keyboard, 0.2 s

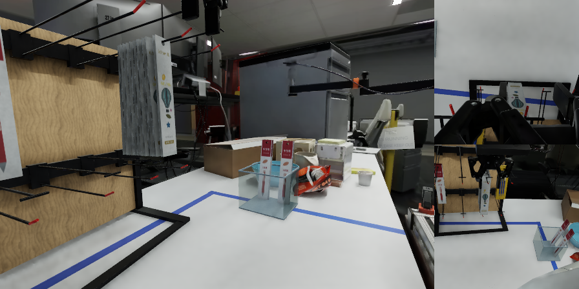R -17 -129 320, 0 100 -1, -44 -1 -90, 53. Camera 267, 0 13 99, 100 2 0

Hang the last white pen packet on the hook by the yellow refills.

> d6 r1 s3
